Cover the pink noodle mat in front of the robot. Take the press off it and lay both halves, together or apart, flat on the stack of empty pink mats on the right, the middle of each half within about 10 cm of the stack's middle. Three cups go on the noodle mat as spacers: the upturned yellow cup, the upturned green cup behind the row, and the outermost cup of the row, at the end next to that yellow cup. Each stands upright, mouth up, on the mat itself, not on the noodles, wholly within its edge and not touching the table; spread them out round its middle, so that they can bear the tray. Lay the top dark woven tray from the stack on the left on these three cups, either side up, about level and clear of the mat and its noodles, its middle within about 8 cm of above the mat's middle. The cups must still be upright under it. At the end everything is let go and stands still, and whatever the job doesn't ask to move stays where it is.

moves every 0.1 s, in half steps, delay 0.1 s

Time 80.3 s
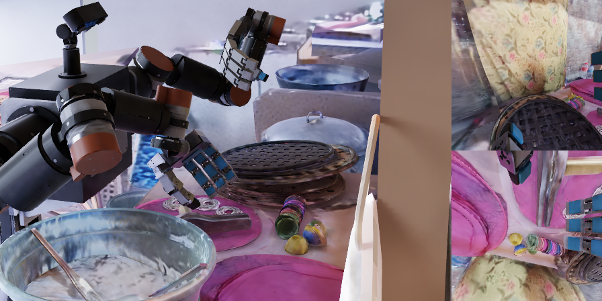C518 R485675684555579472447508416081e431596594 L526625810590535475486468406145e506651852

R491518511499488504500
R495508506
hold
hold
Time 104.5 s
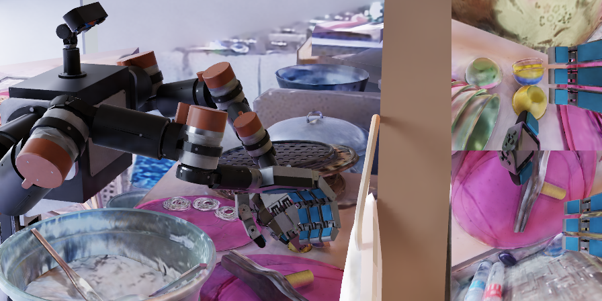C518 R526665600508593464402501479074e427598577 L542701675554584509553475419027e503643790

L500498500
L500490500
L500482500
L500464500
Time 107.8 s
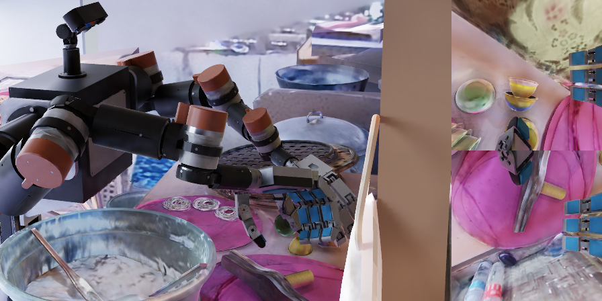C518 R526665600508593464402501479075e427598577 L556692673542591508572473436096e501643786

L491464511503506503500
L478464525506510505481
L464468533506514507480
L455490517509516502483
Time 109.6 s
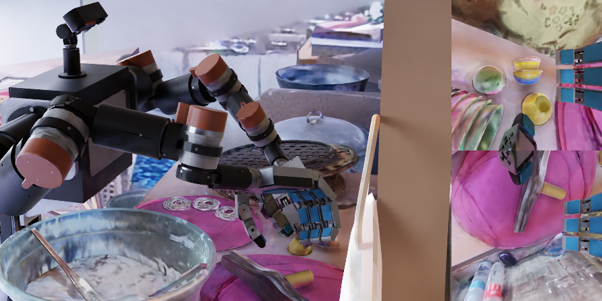C518 R526665600508593464402501479075e427598577 L544697676545588514558483420055e501635787

L502522499
L499516498
L501510498500500500491
L501504498500500500491
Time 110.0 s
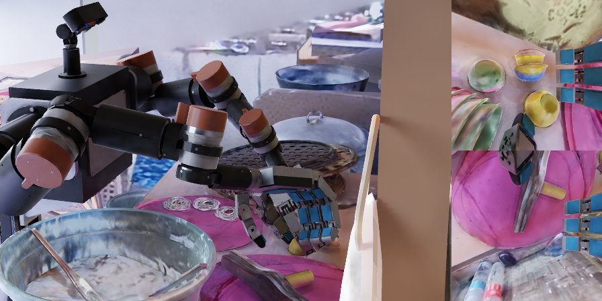C518 R526665600508593464402501479075e427598577 L545702676545588514558483420054e501640786

L500500500
L500500500
hold
hold
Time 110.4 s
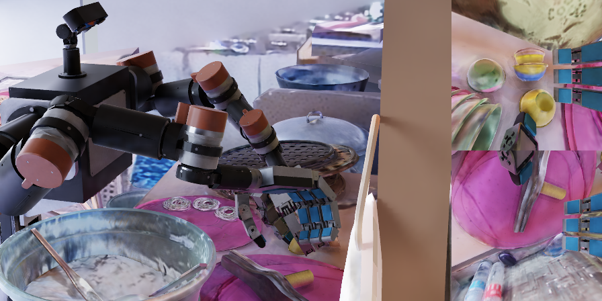C518 R526665600508593464402501479075e427598577 L545702676545588514558483420045e501641786

hold
L501498502499500498507
L499498504501500496507
L499498504503502495507
L500496506504504493505
L502498506504502491500
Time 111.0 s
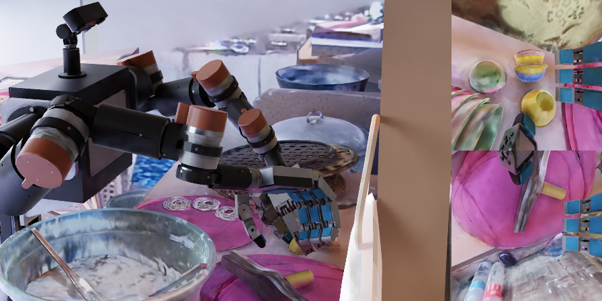C518 R526665600508593464402501479075e427598577 L545702677548587515556483419052e501639787

L504500501502502493500
hold
L501500498
L501500498499500498481
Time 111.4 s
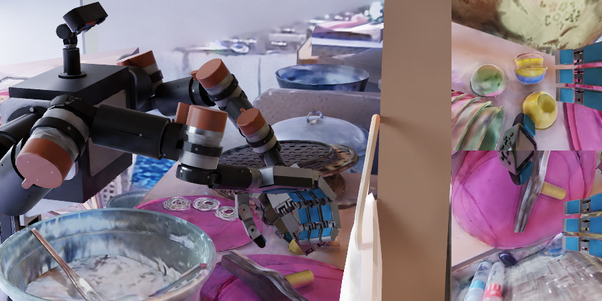C518 R526665600508593464402501479075e427598577 L545701677551585515555482418053e501639787

L500502500499500498481
hold
L500500500
L500494500
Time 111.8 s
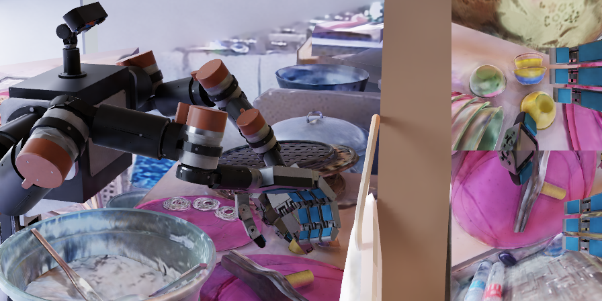C518 R526665600508593464402501479075e427598577 L545701677551584515555481418037e501639787

L500492500
L500478500
L501462502
L502452501
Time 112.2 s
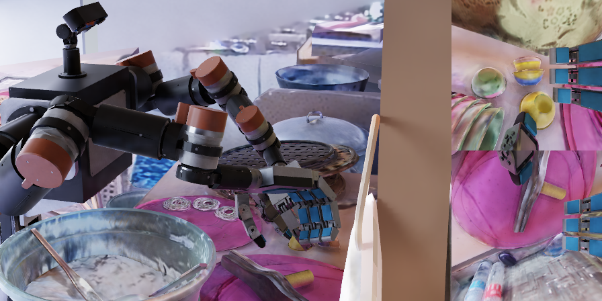C518 R526665600508593464402501479075e427598577 L545698677551585515555481418037e501636787

L502446501
L501458502
L500474500
L500488500
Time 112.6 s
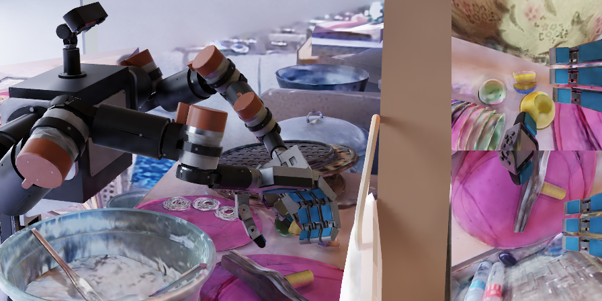C518 R526665600508593464402501479075e427598577 L545689677551584515555481418037e501627787

hold
hold
hold
R499496519514502498500 L499494502495492510500
R500492535528502496500 L497488505487484520500
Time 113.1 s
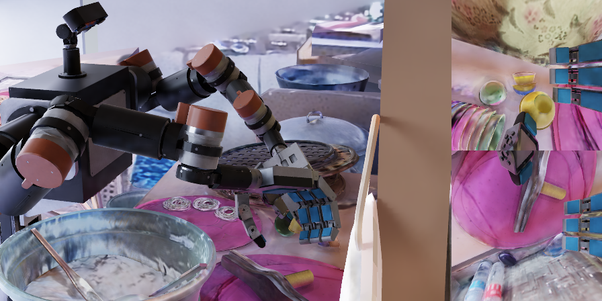C518 R526665601509594466402502480075e427599576 L545687677550585515556481419037e501626788

R499488546538504495500 L498480507483478528500
R500486556547506497500 L495476510480474533500
R500482565551506497500 L495474512479472533500
R501482568549508498500 L494474508479472535500
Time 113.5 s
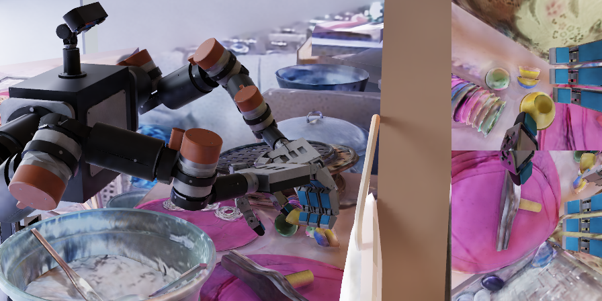C518 R526661612511599496402511485075e425605569 L544683679527596509573486434037e502622791

R503474574551508502495 L496474509479470535500
R505470580551508504495 L492474509481470535500
R509466587549510504500 L492474509481472535500
R512460597548510509500 L494474508481470535500
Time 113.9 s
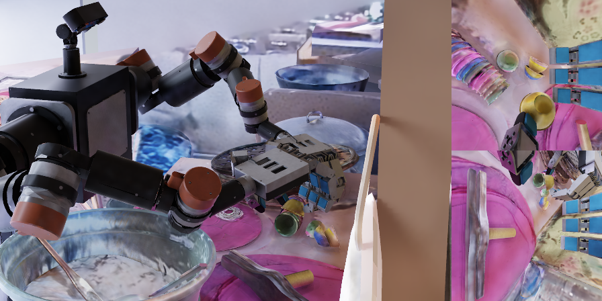C518 R528655629512593533401514497072e425615564 L542678681498600496589500454037e503617795

R515454602541508511500e530514531 L492474509483470536500e489466499
R518452605536508510500e537498548 L490474507484472538500e486460496
R520452603528508511500 L494474508483472536500
R522452604522506512500 L494472508483472536500
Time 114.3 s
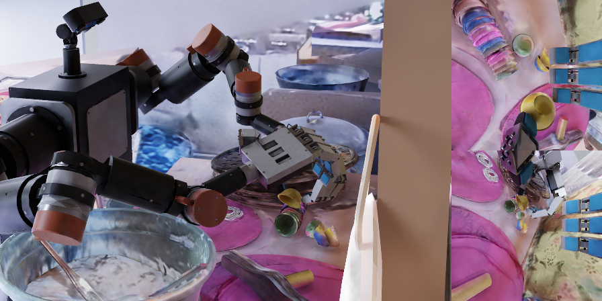C518 R532644651510580559401506509072e431619571 L541672683471593479594523474037e502612796

R520456598514506513500 L494472508484474538500
R517460593510506512500e525454578 L494472508482474539500e487468500
R510470568507502508500e516450568 L494470508482474539500e485464500
R506486542499500504500 L495472510484476538500
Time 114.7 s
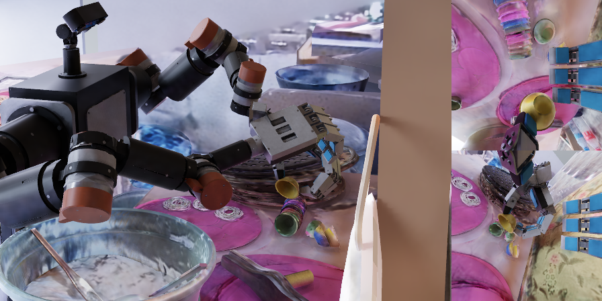C518 R536635671506574567401496513072e437615584 L539666684451577459587549489037e501607798

R503492518 L496472507483478542500
R500500506 L496470507481480543500
Re498480513 L498470507479482542500e498484515
Re497474518 L498472507481484543500e496482516
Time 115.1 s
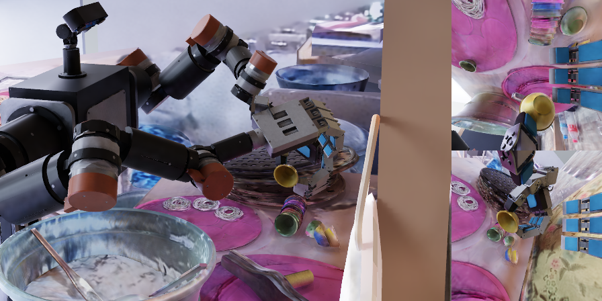C518 R537634675505574568401494514072e438611589 L538660686438551440568573493037e502606801

L503472510481486541500
L502472508477486542500
L504474505475488543500
L504474505473490541500e512512526
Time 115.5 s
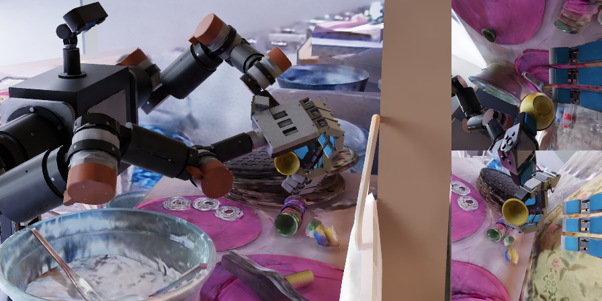C518 R537634675505574567401494514072e437609590 L538654687434523428545589487037e504606806

Re496478516 L506476505471492542500e509510524
Re496478516 L510478505472494539500
L510482505471494538500
L507482504472494533500
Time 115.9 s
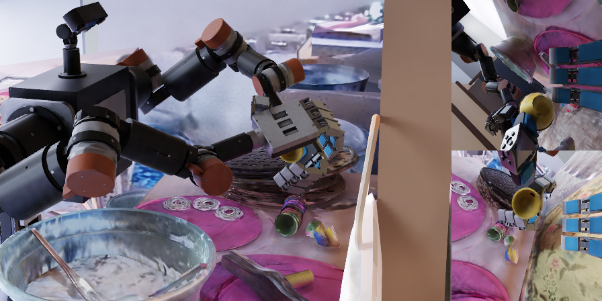C518 R537634675505574567401494514072e437607592 L539648688439481424513593466037e507612812

L505488503481496522500e503506510
L502496501489498512500e496490501
hold
Re498488509
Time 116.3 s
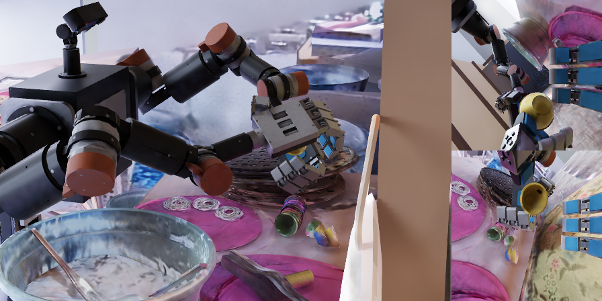C518 R537634675505574567401494514072e437606592 L540645688445462426501589454036e509615815

Re498488509
hold
hold
hold
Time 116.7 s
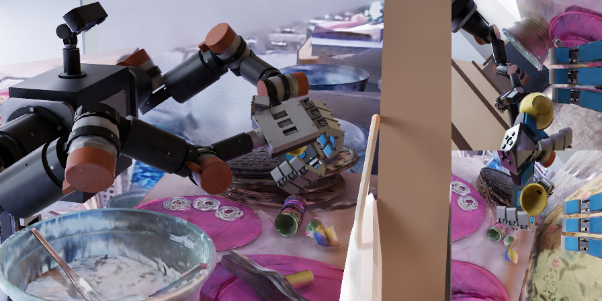C518 R537634675505574567401494514072e437605594 L540645688445462426501589454036e509615815

R500510513498500501500
R500520527496498501500
R500524535495498504500
R501528537495498504500 Le494484495
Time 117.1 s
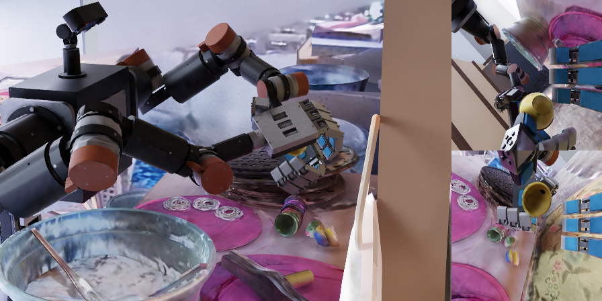C518 R537636679504575566401494513072e438606596 L540645688445462426501589454036e509615815

R500522529 Le494482493
R499516519
R503510512500500500486e502496522
R506506507500500500486e502494520
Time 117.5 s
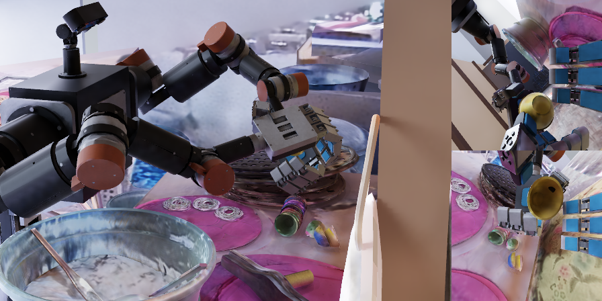C518 R537641684502576565401492512065e440607601 L540645688445462426500589454036e508614814

R506502500498500499495
R506500498500500500493
R504500499500500500480
R502502499500500500482
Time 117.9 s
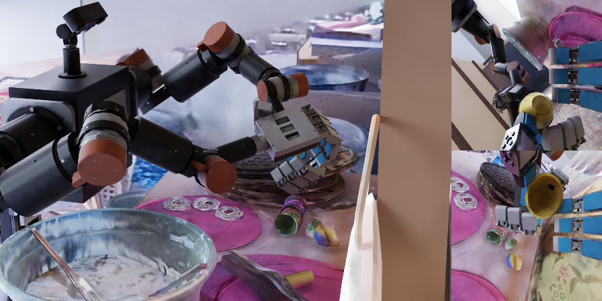C518 R538641684503576565401493512048e440607603 L540646688445462426500589454036e508613814

hold
hold
hold
L500500500500500500527
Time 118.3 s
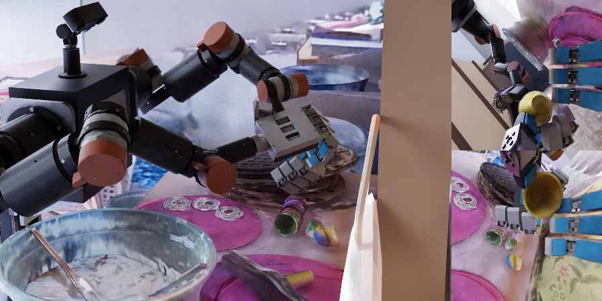C518 R539641685502576565401493512034e440608603 L540646689445462426500589454036e508613814

L500498500500500500527
L500500500500500500511
hold
hold
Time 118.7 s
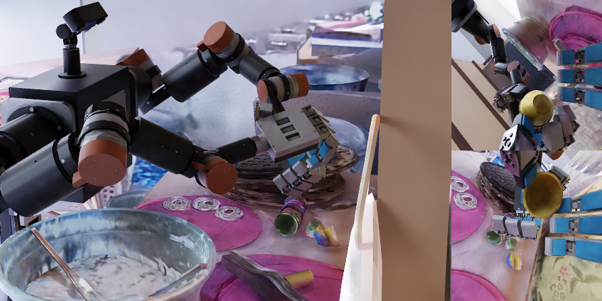C518 R539641684503576565401493512034e440607603 L540645689445462426500589454059e508613814

hold
R499496496 L500500506
R500492492 L500502513
R500484479 L499508517505502496500
R498476471 L497512518510504493500
R475476472496494499500 L495514512518508484500e489472497
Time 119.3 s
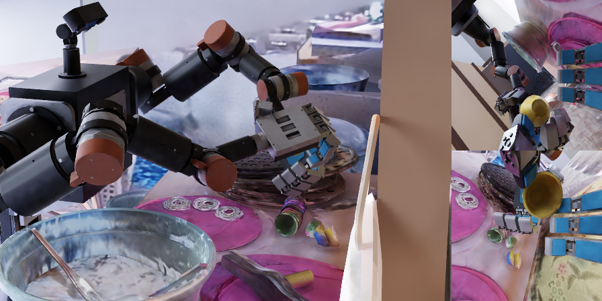C518 R538639681502576564401493512034e439605601 L539647691443465425501590456059e508612816

R453480474492490500500 L492516507526512476500
R427490484486484502500 L492514507531512470500
R403500497482476503500 L491514505534514467500
R398510509480472502500 L492516507536516467500
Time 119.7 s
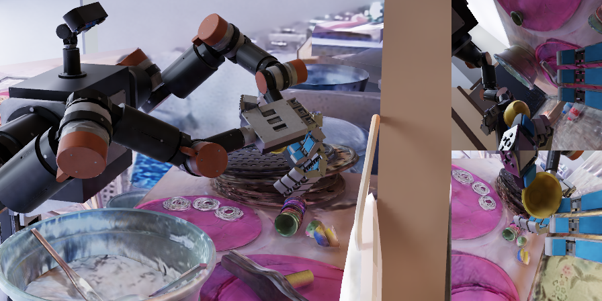C518 R528637678496581559400492504034e434599593 L537650693434489426514595473059e505605814

R399520517479470500500 L492516509537516468500
R400532529475468501500 L493518512535516469500
R406538536471468500500 L494520514534518467500e483482476
R415546544470466498500e493480527 L497518518534518467500e485486477
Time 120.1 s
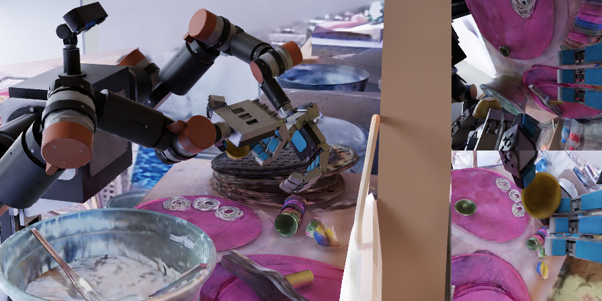C518 R502643683481590539403488480033e427591589 L535655696426531440539592499059e500598806

R419552551468464497500e501482546 L497518518533518470500
R425560557467462493500 L500522521533520470500
R434564559468462491500 L505522524532524468500
R436570558473462487500 L507522525528524469500
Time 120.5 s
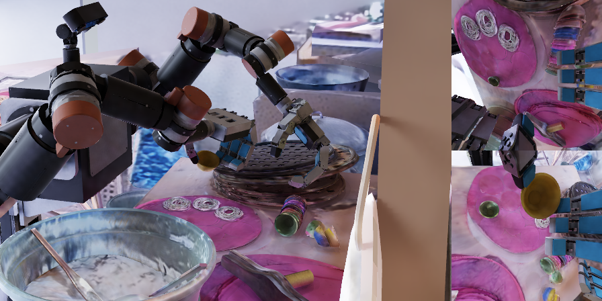C518 R485655694478597509411484457033e427587600 L535660701430562465562577514060e496595802

R436570558477460484500 L512522526526524469500
R430570560484460482500 L516524527528528467500e506508500
R431568558491462478500e529542521 L520526525526530467500e512514505
R427564557500468479500e536554502 L526532517522530469500
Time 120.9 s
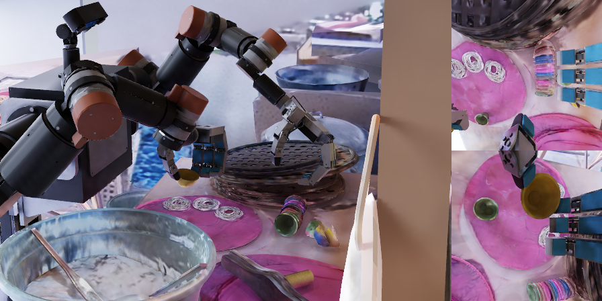C518 R471671707493599489426488434033e431591613 L539665707445584495583555513060e495594800

R427556557506472479500 L533536513520530467500
R430552558506476479500 L541542505516530468500
R429552564507480481500 L549546496511532468500e523540500
R441542555504484486500 L549546483506526469500e529552498
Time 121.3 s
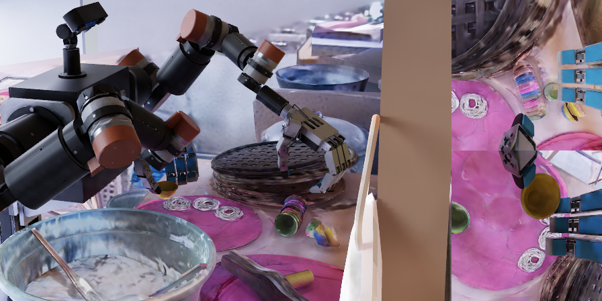C518 R456683720514599493440502420034e437603615 L547673709470594517595530497061e496598798

R451534548503488489500e518554518 L547548474502522472500
R473518529502494493500e512536507 L545548468501516475500
R486504510 L544546464499512475500
L532540468499510482500e516570485
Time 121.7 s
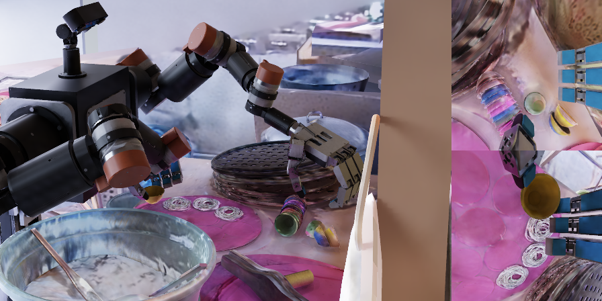C518 R448689728521598496446508416034e441612618 L559683703495598521598509483061e501609795

L525534472500506485500e514566490
L512518484498502494500
L499506496
hold
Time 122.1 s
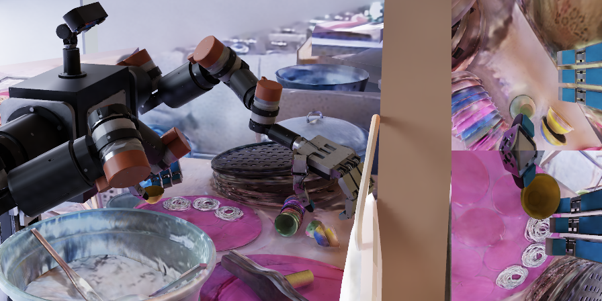C518 R448689728522598496446508416034e441612618 L563688698504598521598500479061e503620793

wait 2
R499514504 L498510501
R498528507 L496522499
R497534505 L493530498
R497534505 L491534498499500498500
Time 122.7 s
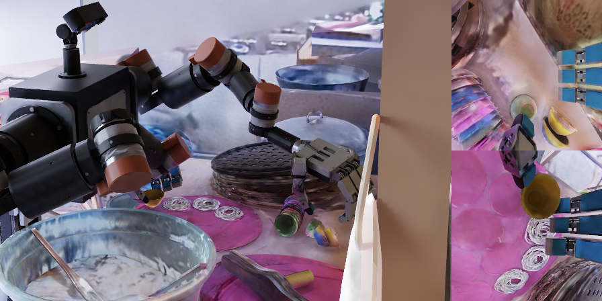C518 R447693729522597496447508416034e442615619 L562691698504598520598500479061e503622793

R497526503 L493530498
R498516501 L496524499
R499510498500500500508e498490513 L500518500
R499506496500500500508e495486512 L502514499
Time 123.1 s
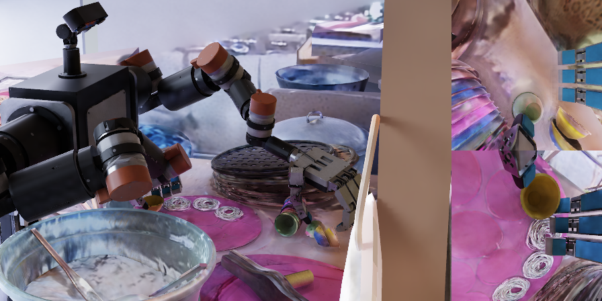C518 R447697730521598497446509416035e443619620 L561697697505598520598499479061e504626793

R498504492499500498512 L506510500
R496500493500500500510 L510506499
R496500495501500502514 L516502497
R496500495500500500512 L519500494
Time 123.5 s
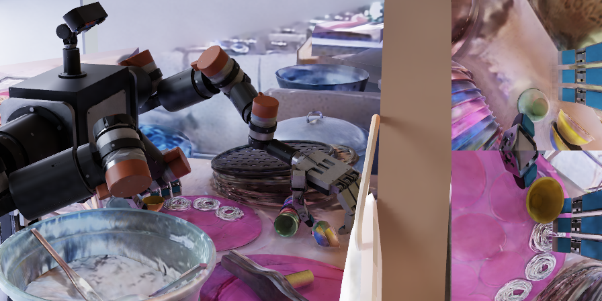C518 R446698728522598496446509416047e442618621 L563699697505598520598499479061e504628792

R496500495500500500515e497488505 L522500496
R498500494500500500511e496486507 L524502495
R499492496498500499505 L522502496
R499480498 L520502496
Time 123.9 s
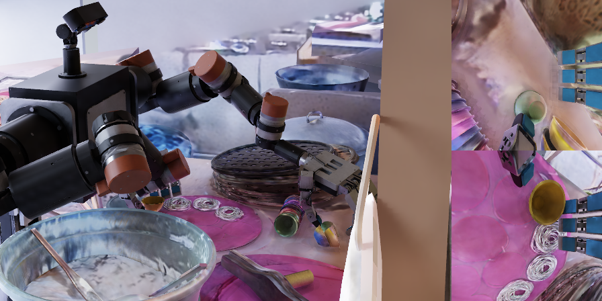C518 R446698727522598496447509416063e442615621 L568699696505598520598499479061e502631790

R500458500 L512500497e502526501
R500440500 L506500500e507524508
R502442499
R502448499
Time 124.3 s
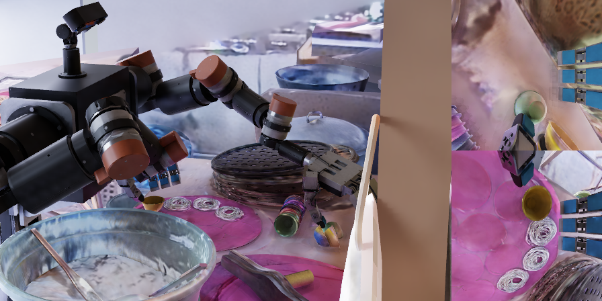C518 R445689727521598496446508416064e440609620 L570699696505598520598499479061e502634789

R502474499e495488489
R502494499e504506491
hold
hold
